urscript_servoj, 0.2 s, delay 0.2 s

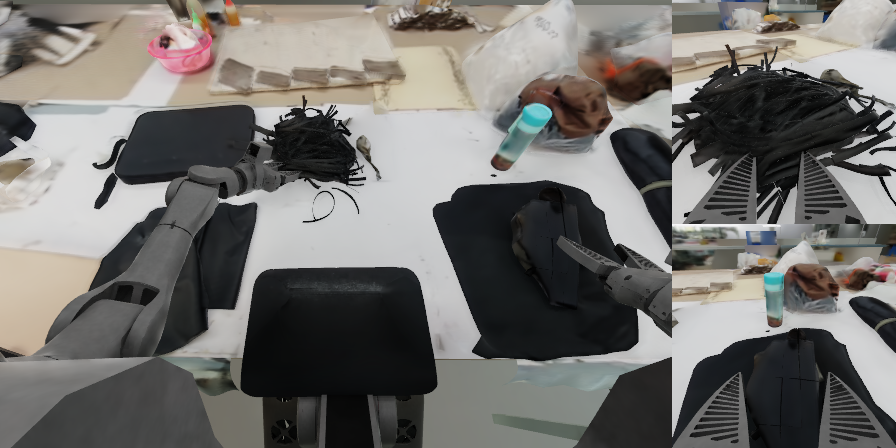R joints -103 3 52 -139 21 -37 31, 308 -522 175, 82 -14 -55, -16 -99 1, 104. L joints 41 20 9 -78 -2 25 -32, 663 169 27, 68 -44 -59, -54 -84 -1, 55. Base. Head 0 59. Camera 49 24 694, 52 0 -85, 0 -100 0
servoj([-1.7905, 0.0451, 0.9059, -2.4313, 0.3668, -0.6483, 0.5353]) # right
rq_move(34) # right
servoj([0.7240, 0.3433, 0.1513, -1.3562, -0.0369, 0.4396, -0.5603]) # left
rq_move(138) # left
set_base([0.000, 0.000, 0.0000])
set_head([0.0000, 1.0322])

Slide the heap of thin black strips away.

servoj([-1.6406, 0.0446, 0.7516, -2.4439, 0.2928, -0.6878, 0.3776]) # right
rq_move(10) # right
servoj([0.6023, 0.2239, 0.2224, -1.2256, 0.0026, 0.4505, -0.4626]) # left
rq_move(137) # left
set_base([0.000, 0.000, -0.0003])
set_head([0.0000, 1.0310])
